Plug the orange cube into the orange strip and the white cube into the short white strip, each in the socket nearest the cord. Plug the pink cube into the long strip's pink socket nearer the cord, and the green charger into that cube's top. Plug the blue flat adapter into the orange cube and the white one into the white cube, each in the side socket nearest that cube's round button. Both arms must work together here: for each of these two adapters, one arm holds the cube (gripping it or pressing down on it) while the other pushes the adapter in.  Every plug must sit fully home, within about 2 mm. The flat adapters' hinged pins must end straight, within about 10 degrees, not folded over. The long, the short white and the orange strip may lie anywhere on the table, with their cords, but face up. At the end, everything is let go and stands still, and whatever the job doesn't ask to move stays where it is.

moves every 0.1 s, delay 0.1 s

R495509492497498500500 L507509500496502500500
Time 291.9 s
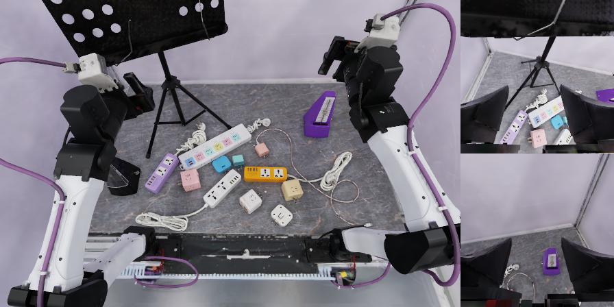C560 R572609389513505599599509486089 L431615366497516599597478507088

R490518484493495499500 L514519499492504501500
R483536468487491499500 L526537496485508502500
R477544454484488499500 L536551493479512504500
R474550444481485499500 L539561487475513506500
R474553442480485499500 L539566482472514507500
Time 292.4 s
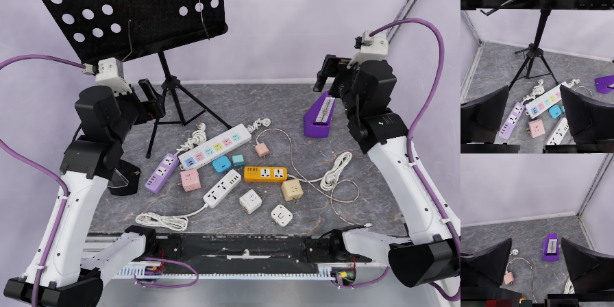C560 R568621381506518598600506493089 L440623365506529596598480500088

R473558445478485499500 L537567477471514510500
R471565448476485499500 L535567474471514511500
R466568451474485498500 L534567474470516514500
R464568453474486497500 L533568475468517516500
R460565455474487495500 L532568477467518518500
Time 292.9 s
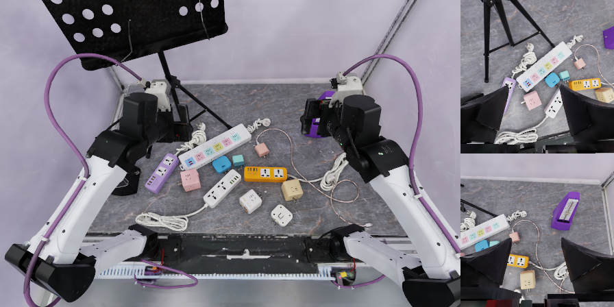C560 R556642361488543589599503511089 L456647358519561577598489485088

R460563456474487494500 L533565478467520519500
R465557458477490492500 L531554479471520517500
R472555460478492490500 L528547479473520515500
R483543468484496490500 L520533481479516511500
R492531476488498492500 L514522483484513508500
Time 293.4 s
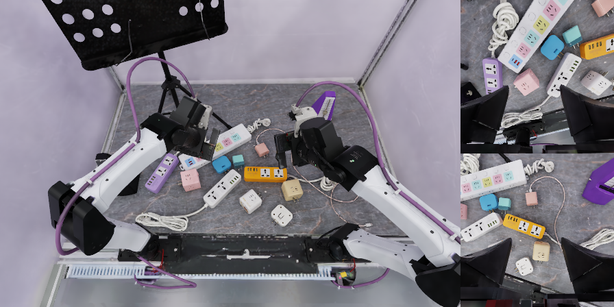C560 R539664344476569568595502532089 L469673351514589542594502465088

R501517488494502495500 L507508488490509504500
R504508495497503497500 L504499492495506501500
R506504499499504498500 L502496495497504500500
R505502500500504498500 L502496496498503499500
R505502501500503498500 L502496497498502499500
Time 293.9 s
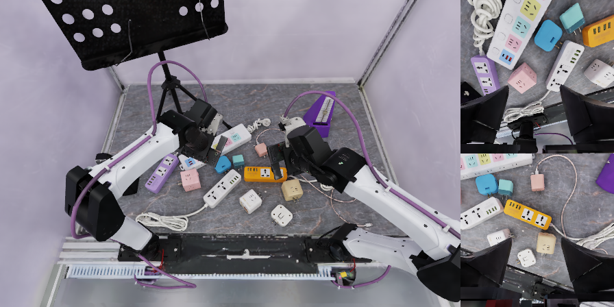C560 R537670339477575562594500535089 L471678348512594532591503458088

R505502501500503498500 L502496497
R504502501500503498500 L501496498
R503502500 L501498498
R502501500
hold
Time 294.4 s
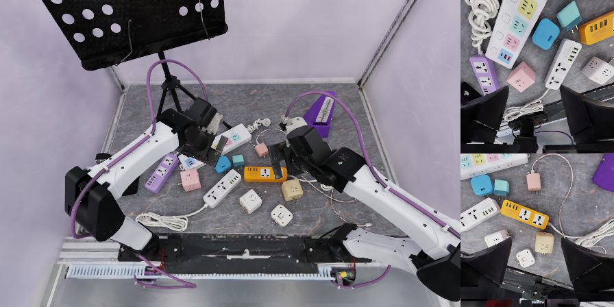C560 R538670340480575563595498532089 L471676348513594531590501457088

hold
hold
hold
R493505496495503504490 L492500502
R488510493490508507490 L484500502
R477518486480517511492 L473500501
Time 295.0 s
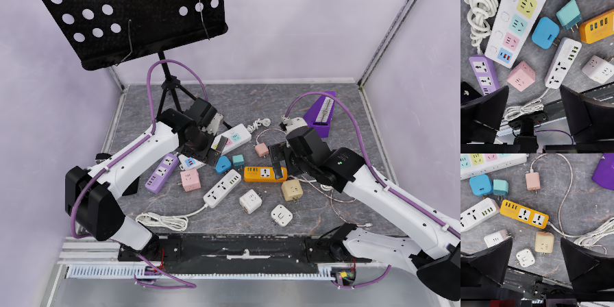C560 R538671339481576562595499530083 L471677347514594530590501456088

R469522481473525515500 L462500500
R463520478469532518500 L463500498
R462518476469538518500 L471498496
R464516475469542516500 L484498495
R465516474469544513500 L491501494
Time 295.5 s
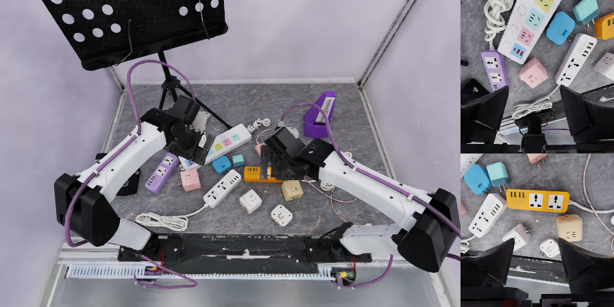C560 R528682333488591540599515497079 L461676349513594530590501457088

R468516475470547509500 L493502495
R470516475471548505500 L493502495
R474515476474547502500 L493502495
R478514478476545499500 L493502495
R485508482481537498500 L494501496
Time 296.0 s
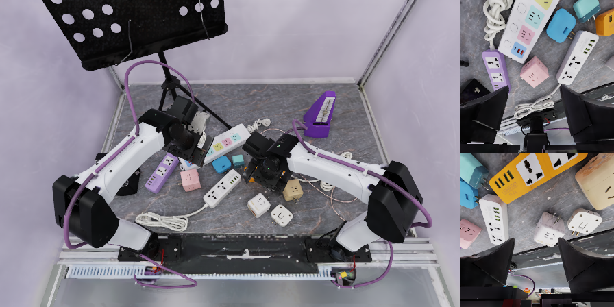C560 R517691325497599514582510444079 L460677348514595530589501455088

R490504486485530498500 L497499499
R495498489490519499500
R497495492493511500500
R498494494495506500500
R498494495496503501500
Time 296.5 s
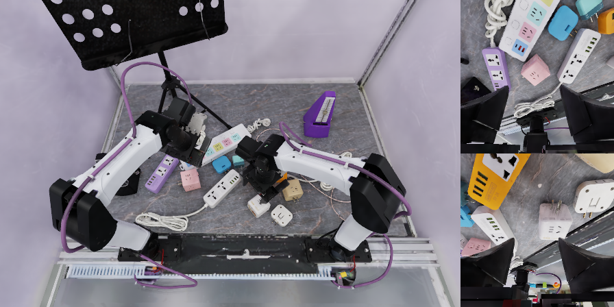C560 R514694322502600502563501422079 L459676347514594530590501456088

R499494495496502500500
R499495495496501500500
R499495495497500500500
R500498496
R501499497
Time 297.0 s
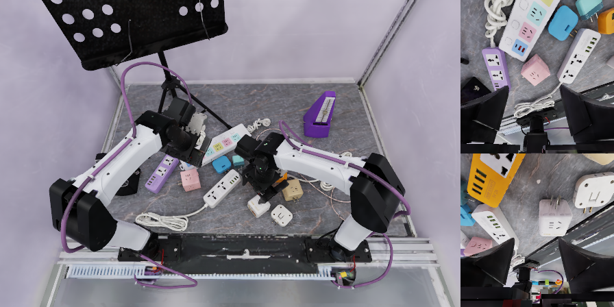C560 R513693322501600500561499421079 L459676347514594530590501456088

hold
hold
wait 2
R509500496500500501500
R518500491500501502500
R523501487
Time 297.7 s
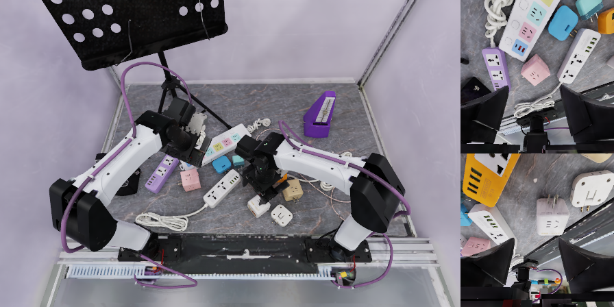C560 R514693320502600498561497421079 L459676347514594530590501456088

R523499486500500503500
R514498494501500503500
R509500499
R505502501
R505503500
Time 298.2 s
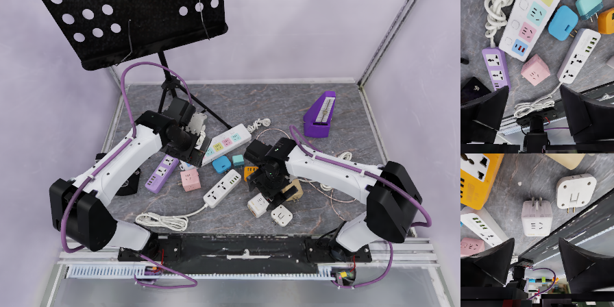C560 R519692316501600497561498420079 L459676347514594530590501456088

R504503501
R504503501
R503501501
R502499501
hold
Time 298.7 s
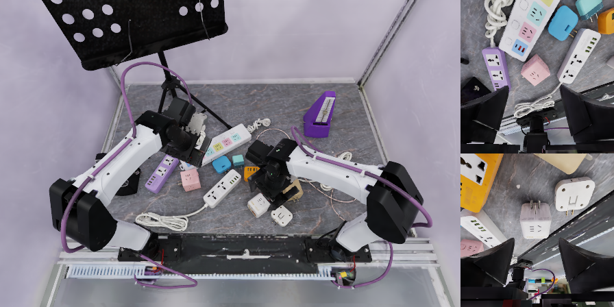C560 R520693316500600497561498421079 L459676347514594530590501456088

hold
hold
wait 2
R500510500
R500518500
R500525501
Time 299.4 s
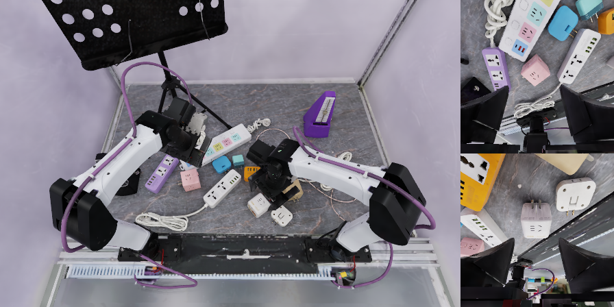C560 R520694316499600498561499421079 L459676347514594530590501456088

R499528503500501500500
R497526504
R497525504
R496519504
R497515504
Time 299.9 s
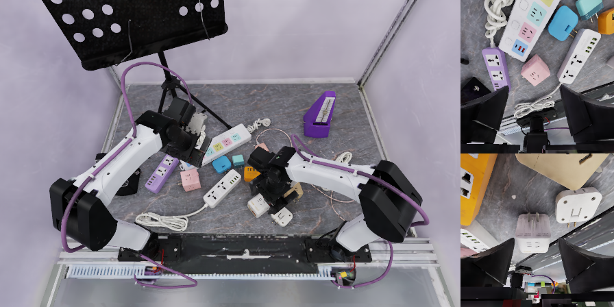C560 R521702316500600498561499421079 L459676347514594530590501456088

R497510503
R498507502
R499506501
R500506500
R501506500
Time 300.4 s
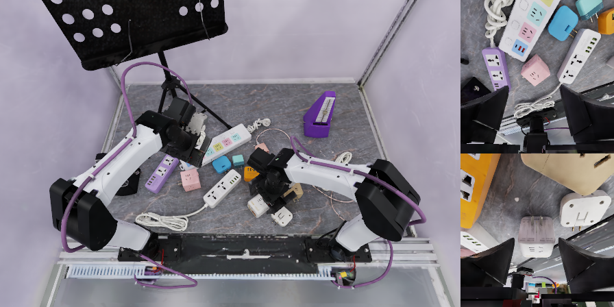C560 R520704317498600499561501421079 L459676347514594530590501456088

R501505500
R501503500
hold
hold
hold
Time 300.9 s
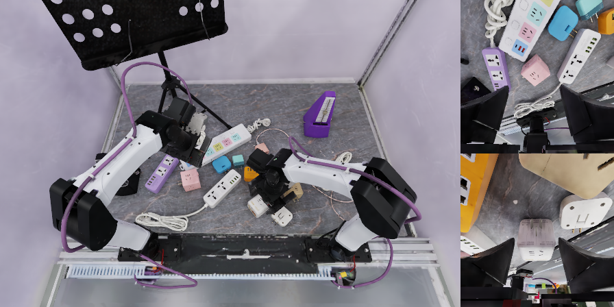C560 R520705317499600498561499420079 L459676347514594530590501456088

R500499500500501500464
R500499500500501500464
R500499500500501500473
R500499500500501500487
R500499500500500500487
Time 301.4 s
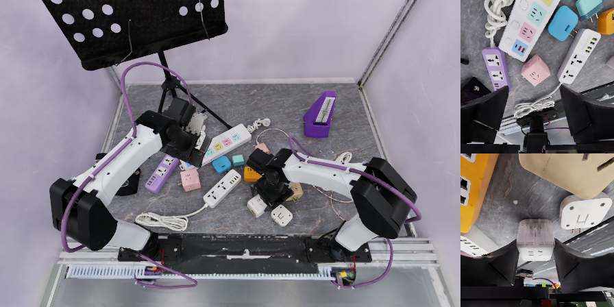C560 R520705317499600498561499420057 L459676347514594530590501456088

R500499500500500500487
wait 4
R500489500 L500498496500496495490
R499480501 L500497492500492489490
R495463508505501504490 L501493483500484477492
R490448516511501509490 L503488476501478467500
R484448528521501517490 L509481473502474458500
R481454536527502521490 L516477474502474454500
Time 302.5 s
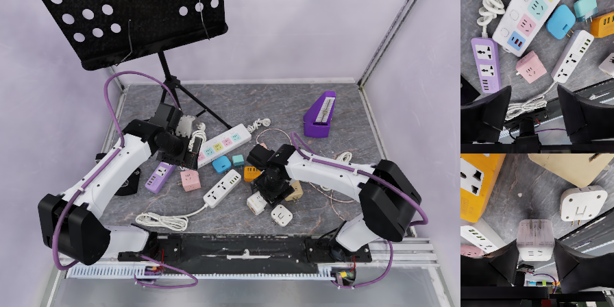C560 R519698318496600501560503420057 L456677343525591532594485470079

R479461542531502523490 L525476480501477451500
R477465546534503525490 L531475486500479449500
R477460548536503526490 L539470497498483448500
R477450550538504528490 L545465505498486447500
R478437549540505529490 L551458513496491448500
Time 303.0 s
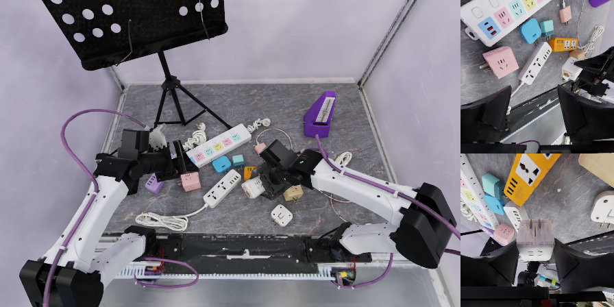C560 R516688328474591531552540425057 L461672336556569546578438499079

R481429547541506530490 L553455517495494450500
R486422542542506530490 L556449517493499453500
R491417539542507530490 L558447515492503455500
R496415533540508529490 L557447506489507457500
R500413528539508529490 L554448500488509459500
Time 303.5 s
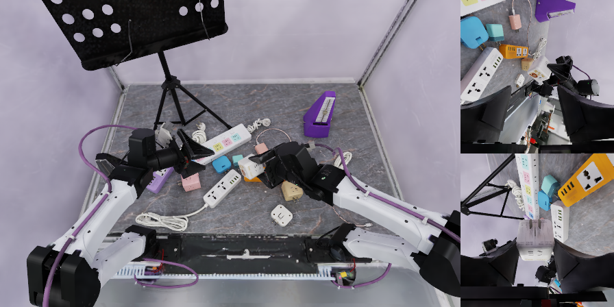C560 R513672340455563563531577445057 L479662342579539547537408513079

R502423521533507525490 L552450495489510463500
R503432517528506521490 L551453494490510467500
R501446513521504515490 L542463497494507477500
R499457510516503511490 L533472500497503484500
R499466507512502509490 L519477503500500490500
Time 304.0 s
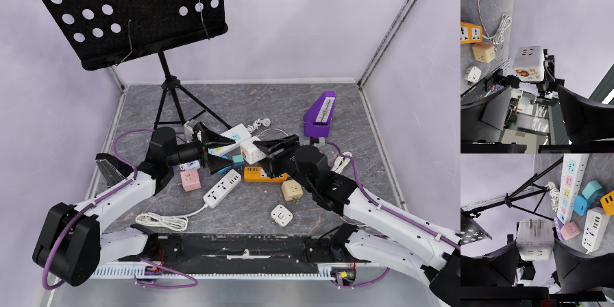C560 R514657345450537579512593465057 L497653342593516534506404527079

R499470506511502508490 L511479504503498493500
R498471505510501507490 L505480504504498495500
R499471505510501507490 L504482502504499496500
R498473504509501507490 L504484500504500497500
R498476504508501507490 L504485500503500497500
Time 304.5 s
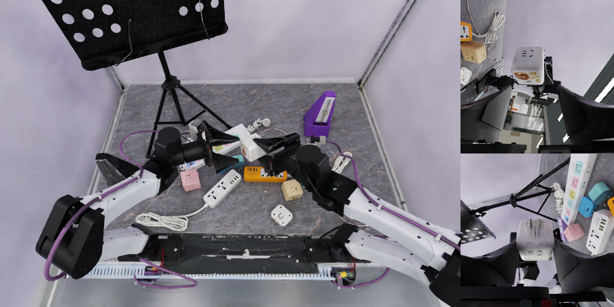C560 R514654346450533580510594468057 L500651343593512535502404529079

R498481503506501505490 L504487499503500497500
R498488502504500503490 L502491499502500498500
R499494500 L501495499
R498497499 L500498500
hold
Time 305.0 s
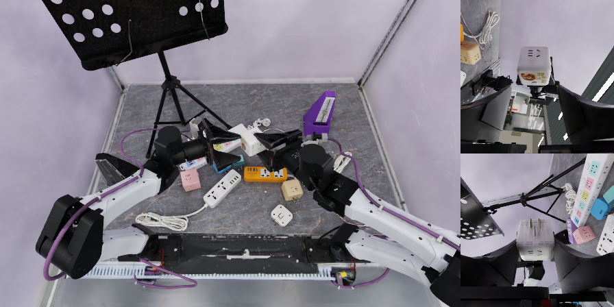C560 R514649347450525583505596474057 L501648343593509536499404527079

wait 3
L506499501501501499500
L512500504
L518500506501502498500
L520504510500502498500
L517507510
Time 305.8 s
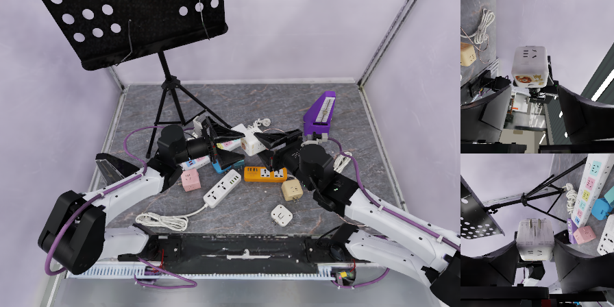C560 R514649347450525583505597474057 L504646343594507534498403525079

L514505509500501498500
L511503507
L509502507
L506504505
L503505504
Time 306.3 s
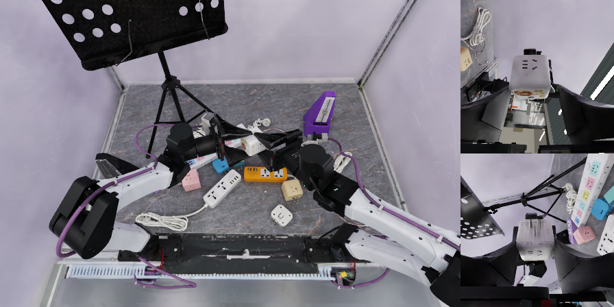C560 R514649347450525583505596474057 L509647345595504532496403524079

L501506503
L501507503
L501507503
L501507503
L501507502
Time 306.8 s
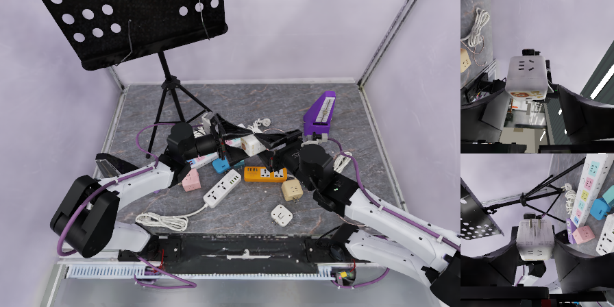C560 R514649347450525583506596474057 L510646346595504532496403523079

L501505502
L500502501
hold
hold
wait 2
L500500500500500500464
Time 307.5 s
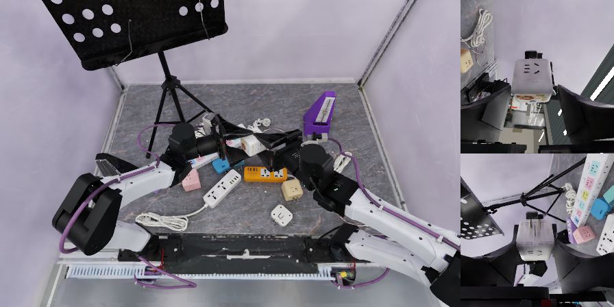C560 R514649347450525583506596474057 L510648346594505533497403525079

L500500500500500500464
L500500500500500500474
R501502500 L499499500500500500487
R501502500 L500499500500500500487
R501502500 L500499499500500500487
R500502500
R500502500
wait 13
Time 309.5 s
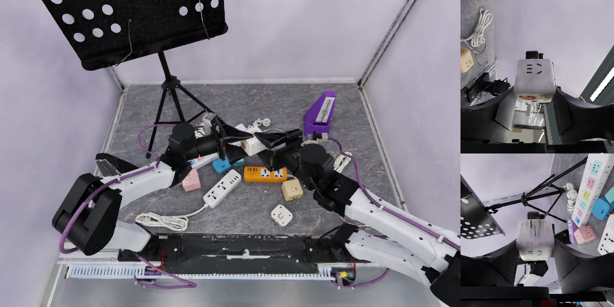C560 R514648347450525583505597474057 L510648346594505533497403525057

hold
hold
R500501500500500500516
R500501500500500500516
R500502500500500500515
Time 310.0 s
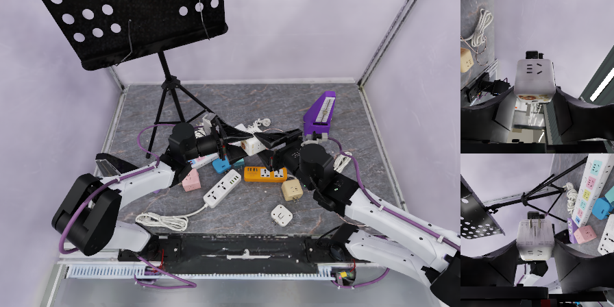C560 R514648347449525583505596474064 L510648346594506533497403525057

hold
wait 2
R501502501
R501502501
R501502501
R501503500
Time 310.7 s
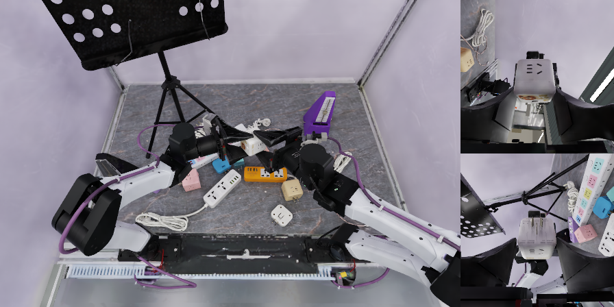C560 R513648347449524582505597475072 L510648346594506533497403526057

R501503500
R501503500
R501502500
R507498490 L492499501
R513495480 L484499501
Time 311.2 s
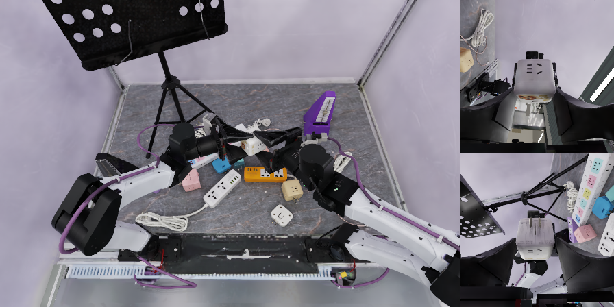C560 R514648347449524582505597474072 L510648346594506533497403526057

R517507470495500494500 L473500500
R519521465490499488500 L463502500
R513554472480498478514 L465507498
R509580480472498469514 L473510496497503502490
R511591481468498463510 L486513494496504502490
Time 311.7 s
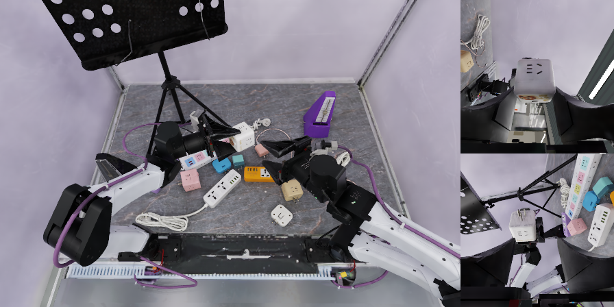C560 R519651337450532580512595470081 L500644347594502535494403521057

R513591477466497461500 L493516494495504502490
R522578468466496462500 L496517496495502503490
R530569463466496463500 L496516498495501503490
R537558456466496463500 L496514499496501502490
R542554450464495463500 L496514499496501502490
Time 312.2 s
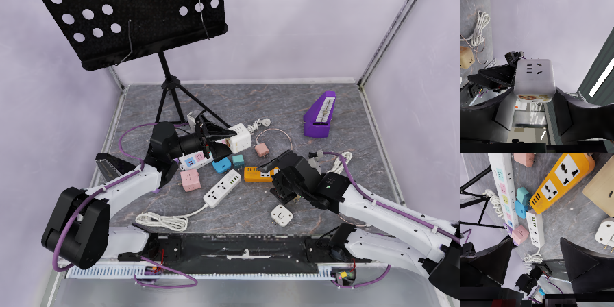C560 R524684330475579556550560438086 L499644346594502533494403522057

R545543447465495464500 L497513500496501502490
R546532447466496466500 L498509501497500502490
R539518455473497473500 L500506501
R533508462478498479500 L500505501
R523500473485498486500 L500504501
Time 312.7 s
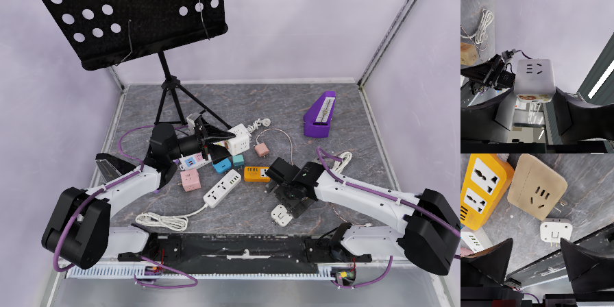C560 R536700316507597523566513426086 L498647346595504532496403525057

R516496481490499491500 L500503501
R510495486493499494500 L500502501
R508495489494499495500
R507495490495499496500
R506494490495499496500
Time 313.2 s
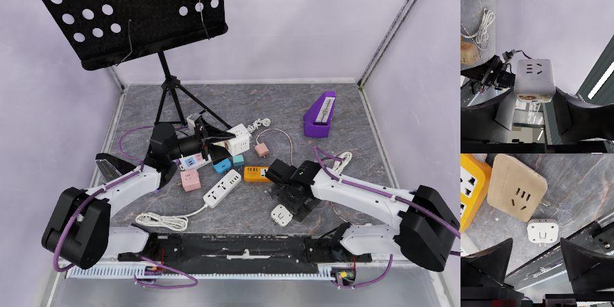C560 R540701313513598516568503426086 L498647346595505532496403525057

R506495491496500497500
R506497492496500497500
R506499494497500497500
R504500496
R501500499
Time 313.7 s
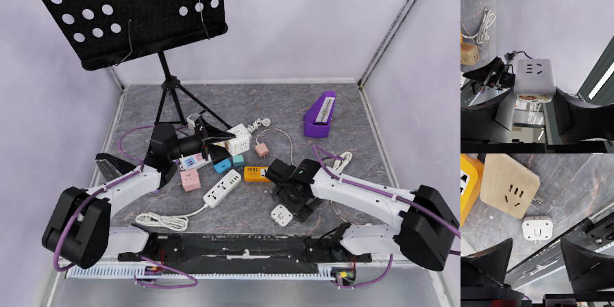C560 R541699311515598513568499427086 L498648346595505532497403525057

hold
hold
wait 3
R498508501502500500500
R497516501
R497524501504499500500
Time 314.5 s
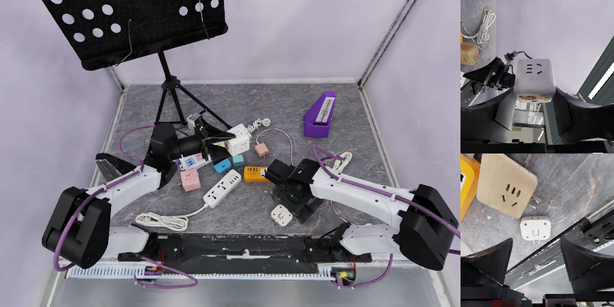C560 R541700310516598512569498428086 L498648346595505532497403525057

R500530501504500499500
R501529501504501499500
R500525504505501499500
R500519506506502499500
R501516505505502499500
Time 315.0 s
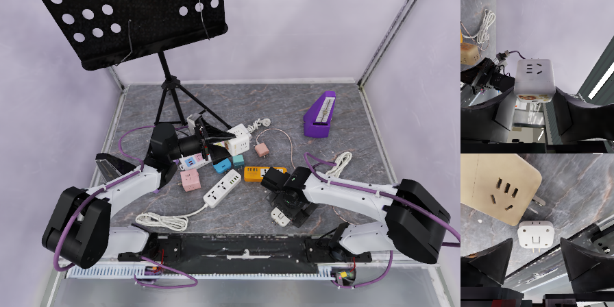C560 R539708309516598513571498429086 L498648346595505532497403525057

R503511505505502499500
R505509504504502499500
R506507503503502498500
R507506502503501498500
R507505502502501498500
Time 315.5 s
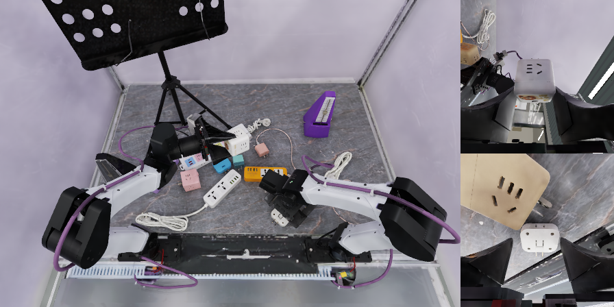C560 R538710310515598515570500429086 L498648346595505532497403525057

R507505501502501498500
R506504501
R504503501
R502501502
hold
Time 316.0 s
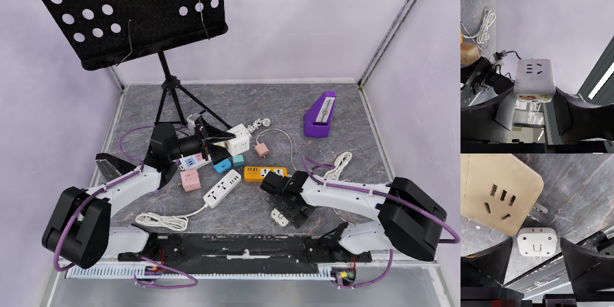C560 R540711310517597517570500429086 L498648346595505532497403525057

hold
hold
hold
R500499499500500500465
R500499499500500500465
R500499499500500500474
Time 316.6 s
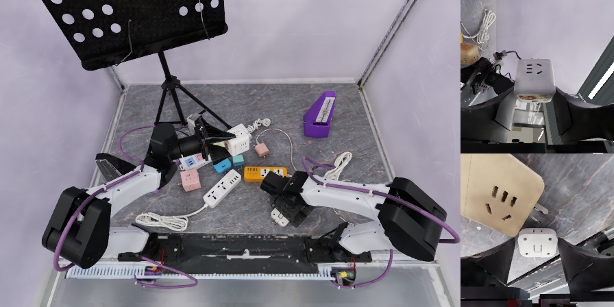C560 R540712310517597517570500429071 L498648346595505532497403525057

R500499500500500500487
R500499500500500500487
R500499500500500500487
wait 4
R500486500
R499472501
R493452496498489504490
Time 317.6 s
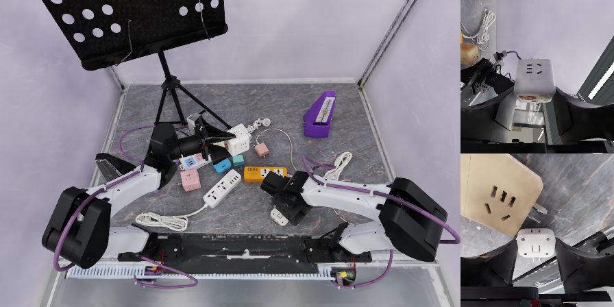C560 R540710310518597517570500428064 L498648346595505532497403525057

R485438493496477508490
R484440484495462510490 L507505502501504503490
R484448477493451510490 L514511504502507507490
R486457472494444510490 L526521504503514513490
R485459472496441511490 L536524501506521518490
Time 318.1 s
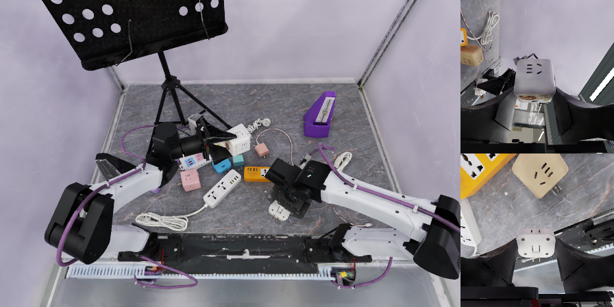C560 R535690309501598521587510451064 L499651348595509531500403526057

R484458475500439513490 L540527493507527519490
R484457476503439514490 L540532484507532519490
R486460478507438514490 L535535476506534517490
R487463480509438513490 L531535472504536514490
R489468483511438512490 L527530466503537510490
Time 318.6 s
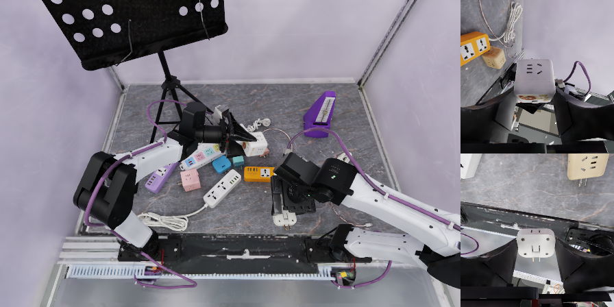C560 R533676301477596516597521514064 L513662351596528508527405515057

R489471485513438511490 L524525462502538507490
R488476487514437511490 L521520458501538504490
R487479489515437511490 L519515455500538501490
R484483492516437510490 L516511453498537498490
R482486493517437510490 L514508452495535495490
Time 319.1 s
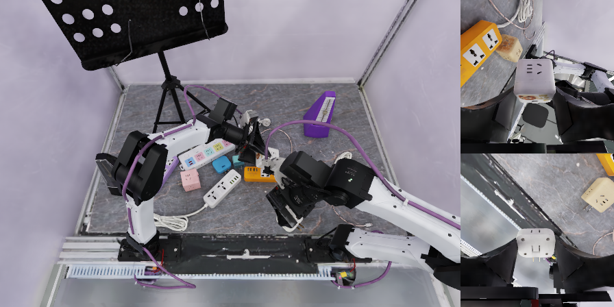C560 R532669297462592507565521573064 L524674344588540475540408496057

R480492495517437509490 L512504451492534493490
R478497497516437509490 L511500451491532491490
R475502498516437508490 L510494452489529489490
R472504498515437509490 L508490453488525488490
R469506497515437510490 L504485459487519489490
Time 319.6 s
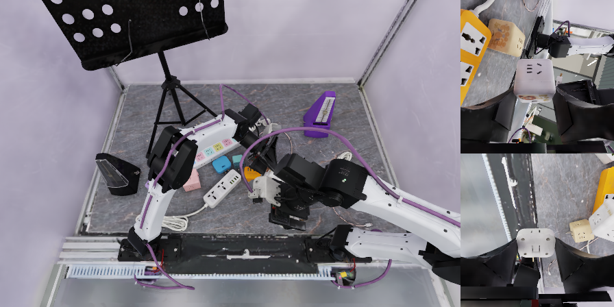C560 R530670296459591495503507600064 L531682334575537446533407481057

R467507497514437512490 L502482466487514491490
R465507495513437514490 L500479475488509493490
R463508494512437515490 L500477481489506494490
R468508497509443515490 L500477484489503495490
R473508502507449514490 L500478486489502496490
